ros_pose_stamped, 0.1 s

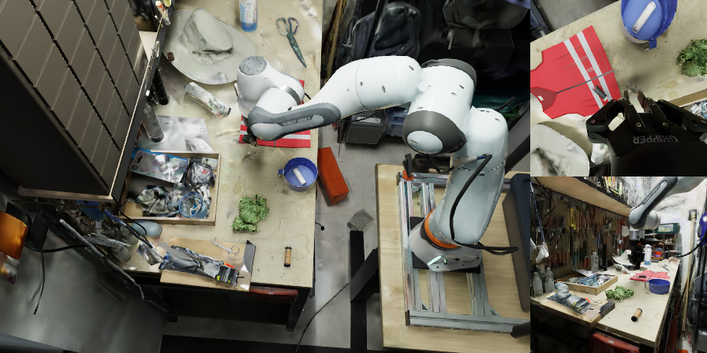R 572 -238 92, 0 0 -100, 34 94 0, 27. Camera 475 493 1265, 4 -46 -89, -100 -9 0
pose: {position: {x: 0.5717, y: -0.2381, z: 0.0916}, orientation: {x: -0.171, y: -0.985, z: -0.001, w: 0.001}}
gripper: {position: 0.0272}

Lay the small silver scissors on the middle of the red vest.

pose: {position: {x: 0.5864, y: -0.1579, z: 0.0968}, orientation: {x: -0.182, y: -0.983, z: 0.003, w: 0.003}}
gripper: {position: 0.0270}
